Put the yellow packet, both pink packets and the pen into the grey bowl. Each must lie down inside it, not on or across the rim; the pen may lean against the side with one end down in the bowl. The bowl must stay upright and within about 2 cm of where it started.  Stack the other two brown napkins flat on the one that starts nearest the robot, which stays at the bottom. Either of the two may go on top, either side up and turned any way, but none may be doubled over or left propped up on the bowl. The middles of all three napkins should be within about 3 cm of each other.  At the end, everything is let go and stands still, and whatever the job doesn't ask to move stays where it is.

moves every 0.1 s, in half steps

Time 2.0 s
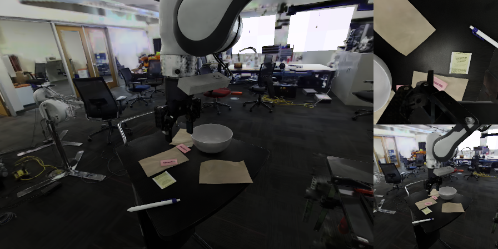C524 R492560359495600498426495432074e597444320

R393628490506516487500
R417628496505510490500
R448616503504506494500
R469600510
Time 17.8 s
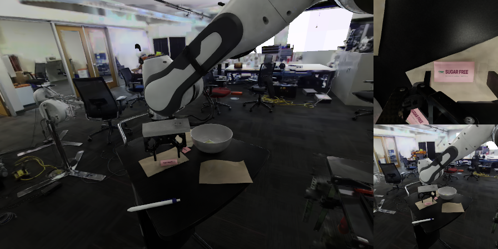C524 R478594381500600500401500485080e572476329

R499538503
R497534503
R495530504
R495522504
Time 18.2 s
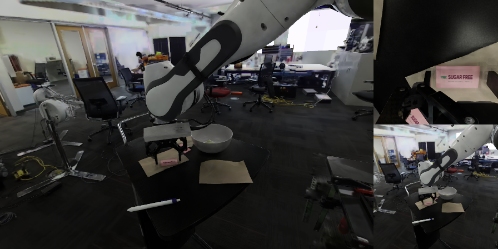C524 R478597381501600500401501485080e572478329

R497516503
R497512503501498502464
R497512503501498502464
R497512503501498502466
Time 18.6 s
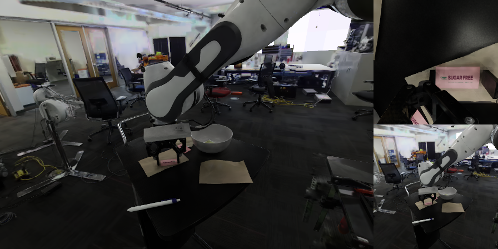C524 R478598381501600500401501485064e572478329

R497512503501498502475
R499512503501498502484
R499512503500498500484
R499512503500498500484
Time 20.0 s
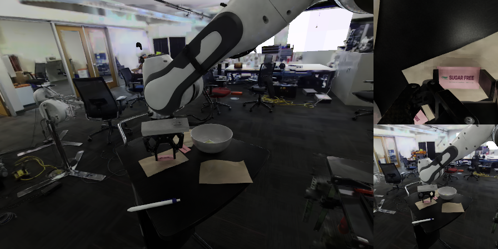C524 R475591381498600500401498485060e573476329

R516380496
R522400496500498494490
R524430495502498493490
R526454496501498491490
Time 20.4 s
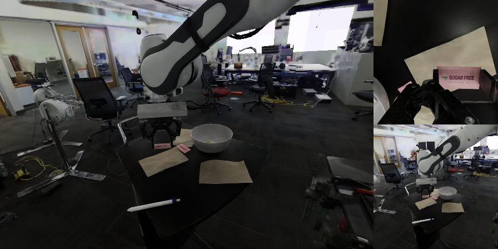C524 R474580382496600500401496485060e575471328

R528468495501498491490
R528472495501498491490
R526470496501498491490
R525470497501498491490
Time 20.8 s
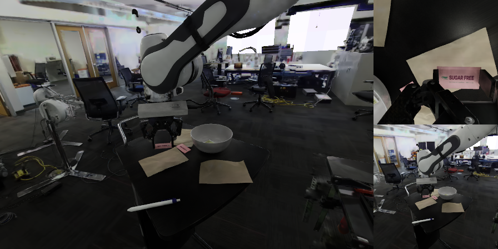C524 R475580381497600499401497485060e576470328

R522470496502498493490
R516476496
R511486496
R507496497
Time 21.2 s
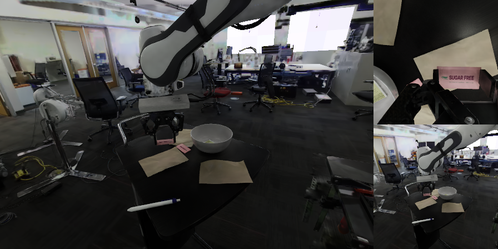C524 R478576381500600499401500484060e577468327

R503504501
R499506503
R497506503
R495504504
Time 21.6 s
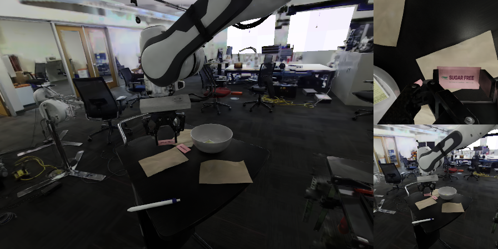C524 R479576381501600499401500484060e577467327

R494502502
R493502503
R493502503
R493502503
R493502503
R496486506
R500468506
R532464526
R567464540
R611472560
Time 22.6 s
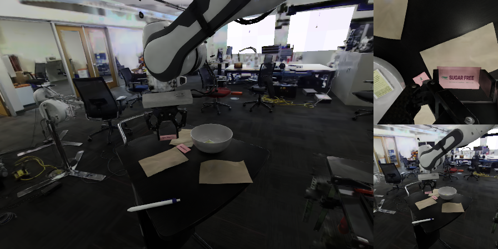C524 R480573384500600501401500485060e578466327

R643482571
R660488575
R666490573
R662500563
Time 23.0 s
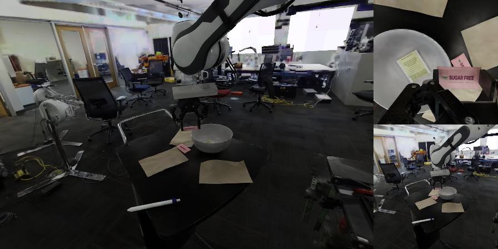C524 R503572400502600501401502486060e587457331

R654510558
R612546534500496504490
R572578515500496504490
R532594494498496505490
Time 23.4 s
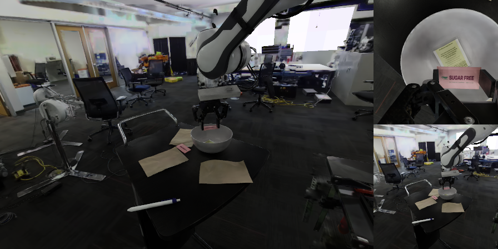C524 R521579408502600501401503486060e592453334

R506596487498496505490
R492582490498498505490
R486566497498498507490
R487540501497500508490
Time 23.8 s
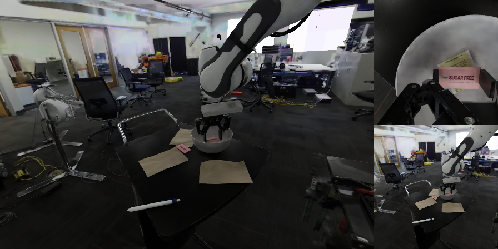C524 R522591406503600502401504484060e588457335

R486520503497500508490
R486506503497500508490
R484502504497500508490
R484502502497498508490
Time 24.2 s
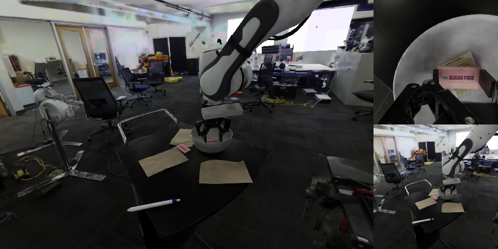C524 R523592406503600502401503485060e588458336

R484502502497498508490
R488502502498500505490
R493502503
R494502502
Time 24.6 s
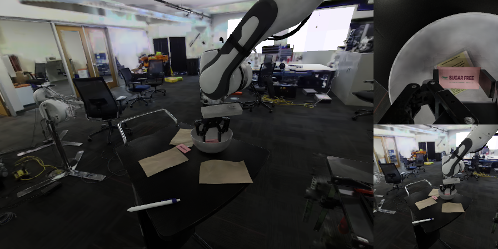C524 R521592406500600500401500485060e588458336

R496502501
R498504501
hold
hold
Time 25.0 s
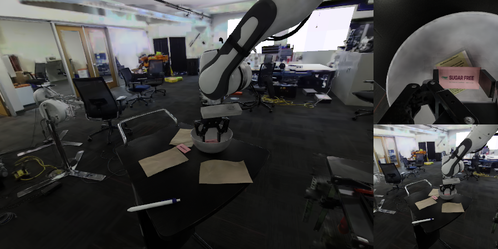C524 R521593406500600500401500484060e588458336

hold
hold
hold
hold
R500498500500500500514
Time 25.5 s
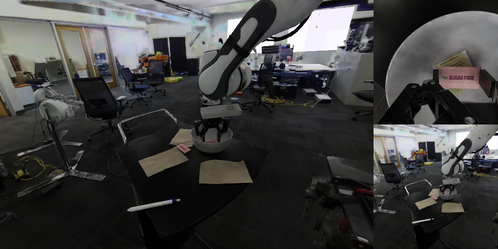C524 R521593406500600500401500484060e588459337

R500498500500500500514
R500498500500500500514
R502498499500500500507
hold
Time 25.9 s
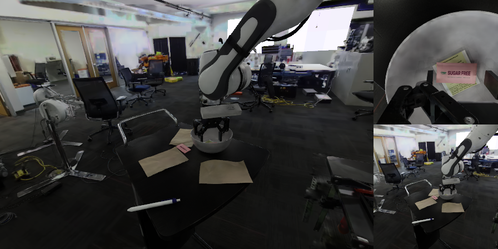C524 R520593406500600500401500484074e588459337

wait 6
R502480499
R502462499
R500424500
R501390497
R488380492499482496506
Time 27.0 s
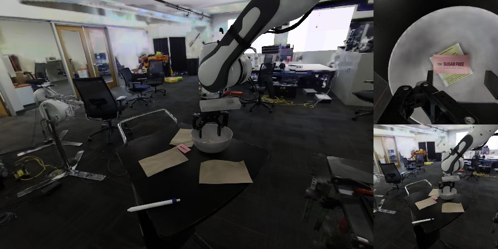C524 R519585408498600501401498484075e590456335

R475382486498466494506
R470414484501438491500
R471446486503416490500
R467476487503402490500
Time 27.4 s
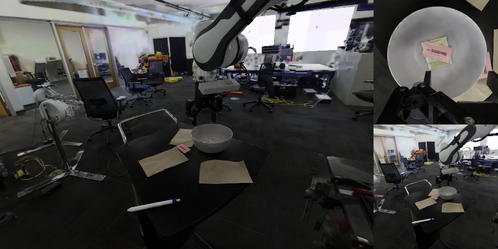C524 R513572406498600501408498461080e593452333

R462490491503394490500
R456498498503392490500
R451502502503392490500
R446506506503392490500
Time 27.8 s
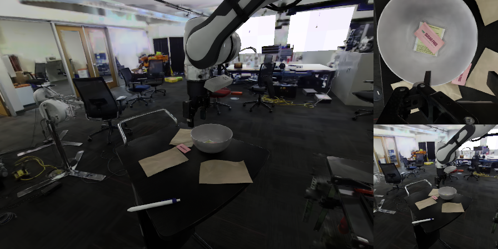C524 R506570403498600501446500416080e592453335

R442508505505392490500
R441508508505390490500
R441508508505390490500
R445510508505392490500
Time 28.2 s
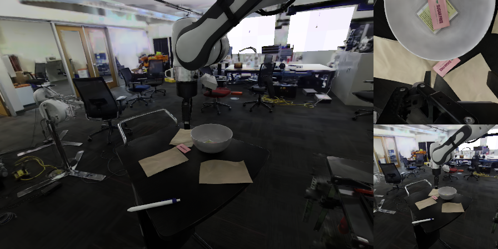C524 R497570402499600502499502400080e589458338

R451514511503392490500
R457520510503394492500
R461526511503396492500
R470562512503428492500
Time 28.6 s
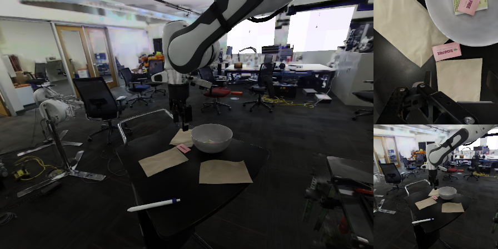C524 R491571402499600503545503411080e587463341

R477594511503458492500
R490608513504480494500
R496610517505490496500
R498588518504494499500
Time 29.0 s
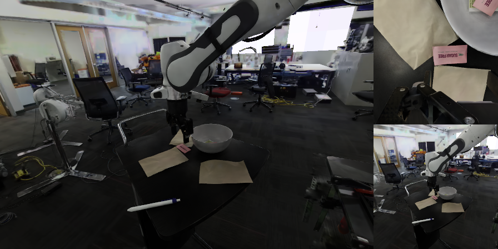C524 R489586401501600502560502420080e583471344

R500564517504496499500
R498536516
R495516515
R494506513506498500500
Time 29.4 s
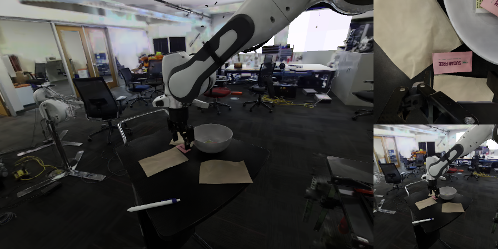C524 R490592402501600502560501420080e582474345

R494502511506498500500
R495504510
R497504510
R498504507
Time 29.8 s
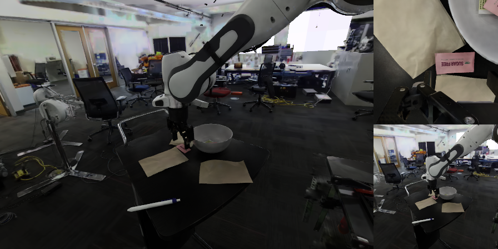C524 R490592403501600504561502421080e582474345

R498504505
R499504503
hold
hold
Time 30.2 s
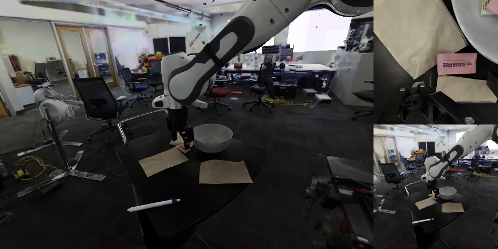C524 R489593403501600505561503421080e581475345

hold
hold
hold
hold
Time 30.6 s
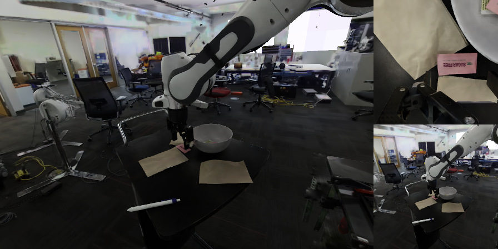C524 R489593403501600505561503421080e581475345

hold
R500506500
R498514501
R498522501
R498530501500502500500
R498532501
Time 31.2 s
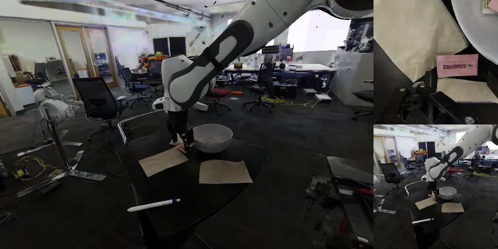C524 R489595403501600505560503420080e581476346

R500530500
R501522502
R501516502
R503508501
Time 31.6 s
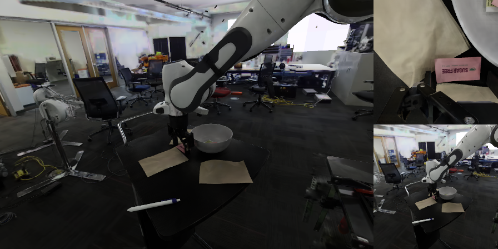C524 R490599403501600504560503420080e580478346

R504504500
R504502500500500500464
R504500500500500500464
R504502500500500500466
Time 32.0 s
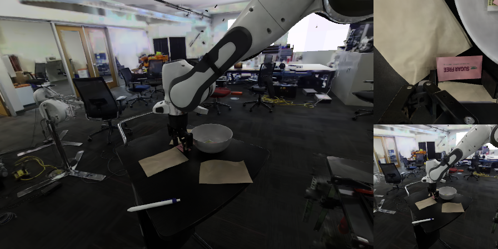C524 R489598403500600505560504420064e580478346

R508508499499500498476
R510512498499500498484
R510512498499500498485
R509512496499500498485
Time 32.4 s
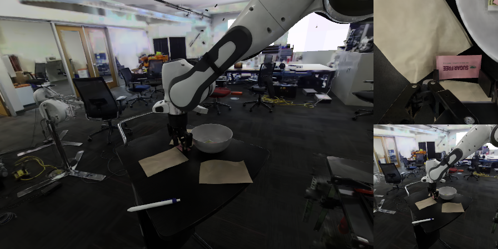C524 R489598403500600505560504420060e580478346

R509512496
R510512498
R509512496
R509512496
R507494497
R505476496
R495442491
R485410489
R483384489
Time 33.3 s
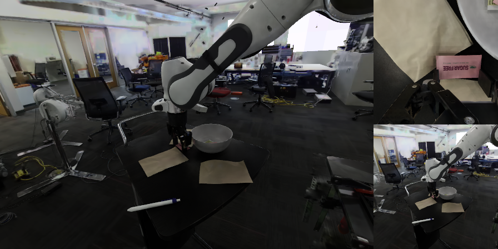C524 R488595403500600505560504420060e581477346

R486368486
R492380486
R499400486
R502430484
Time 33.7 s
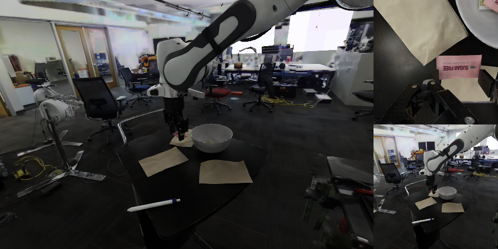C524 R486582404500600505560504420060e582472344

R502454484
R502468484
R502472484
R502472484
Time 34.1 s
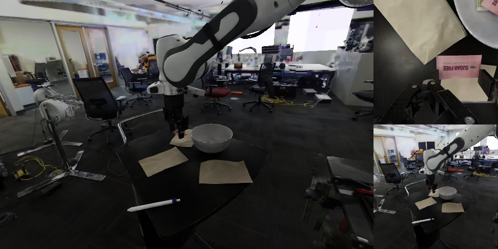C524 R486580404500600505560504420060e583471344

R502472484
R501472487
R501476491
R500484496
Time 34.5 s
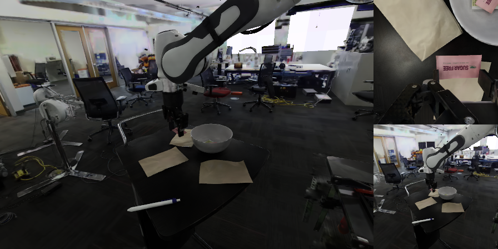C524 R486577402501600505560503420060e583469343

R502494499
hold
R502508499
R503508501
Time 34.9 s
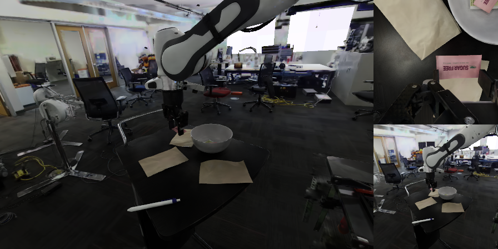C524 R486576402501600504560503420060e583469343

R503506501
R501506502
R498504501
R496502501
R496502501
R496502501
R496502501
R496502501
R496502501
R496502501
R499486503
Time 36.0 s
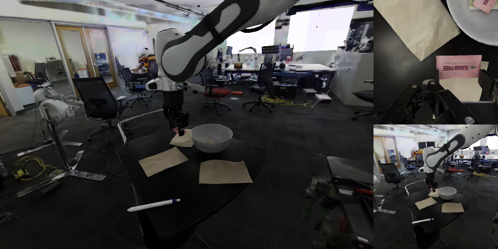C524 R486577402501600504560503420060e583469343

R503470501
R536464505
R571460507
R617466508
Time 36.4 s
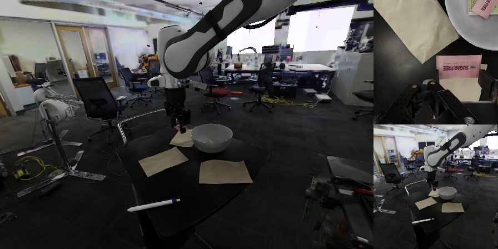C524 R490574403501600505559504420060e586465342

R653474507
R669496503
R670512496
R628546487
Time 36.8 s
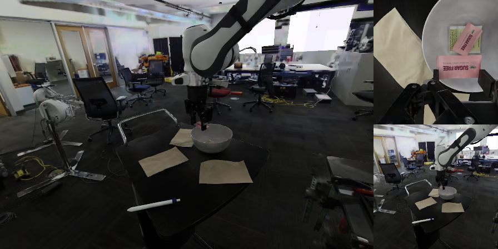C524 R508575407502600505559503419060e594456342

R582572479
R541580478
R514580480
R498564490
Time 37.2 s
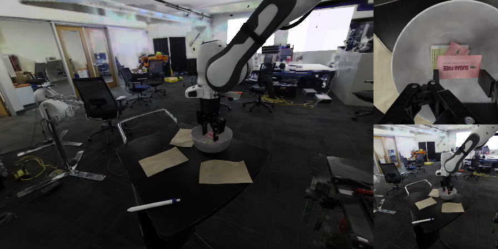C524 R520587405502600505559503419060e596454343

R492552497
R490532502
R488516502
R488504502
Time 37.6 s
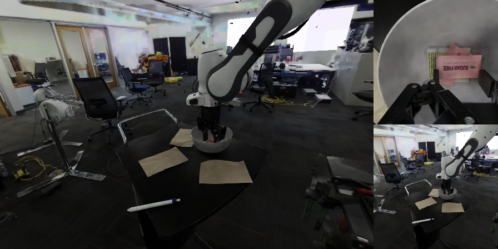C524 R520593404502600504559503419060e594457344

R487498505
R489498504
R489498504
R489498504
R490498502
R492500501
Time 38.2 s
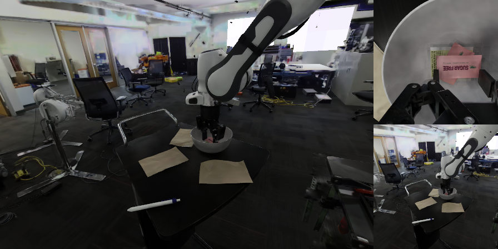C524 R519592405501600505559503420060e594457344

R496502500
R497504499
hold
hold
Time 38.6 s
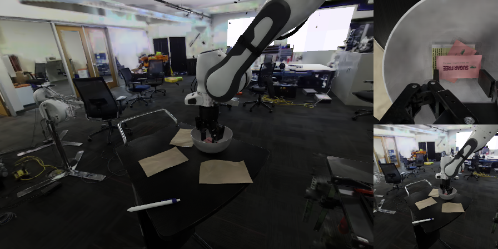C524 R518593405501600505560503420060e594458344

hold
R503498501
R504498500
hold
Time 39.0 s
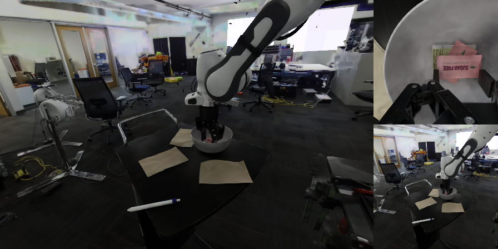C524 R518593405500600505560503420060e594458345

hold
hold
hold
hold
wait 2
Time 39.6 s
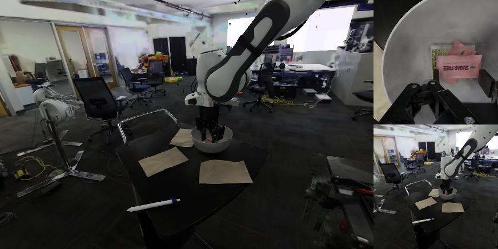C524 R518593405501600504560503420060e594458345

R500498500500500500515
R500498500500500500515
R500498500500500500515
R500498500500500500507
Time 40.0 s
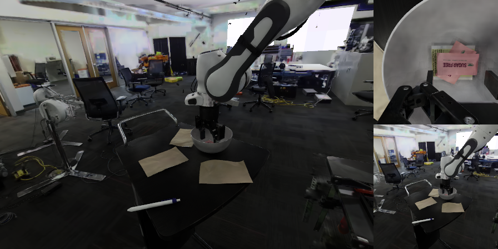C524 R518593405501600504560503420075e594458345

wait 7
R502480499
R502462499
R499422498
R500388494
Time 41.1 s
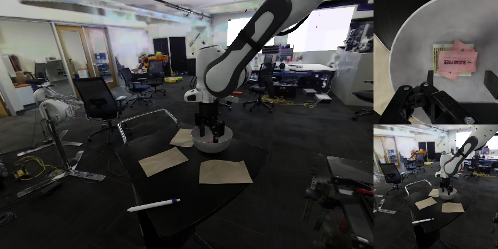C524 R518588405501600504560503420074e596455343

R480380459500506500467
R460384425498514501467
R436424385498524501469
R421462359498530501478
